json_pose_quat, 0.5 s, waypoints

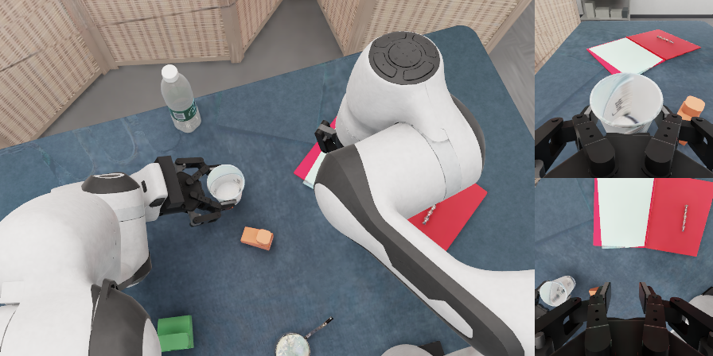R 376 -192 302, 0 1 -100, -72 -70 -1, 35. L 456 15 97, 7 -87 -50, -100 -8 0, 66. Camera 154 0 1050, 30 -7 -95, -24 -97 0
{"right": {"position": [0.376, -0.192, 0.302], "rotation": [0.003, -0.921, 0.389, 0.000], "gripper": 0.035}, "left": {"position": [0.456, 0.015, 0.097], "rotation": [0.340, 0.636, -0.586, 0.369], "gripper": 0.066}}

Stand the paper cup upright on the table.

{"left": {"position": [0.345, 0.172, 0.111], "rotation": [0.368, 0.585, -0.639, 0.337]}}
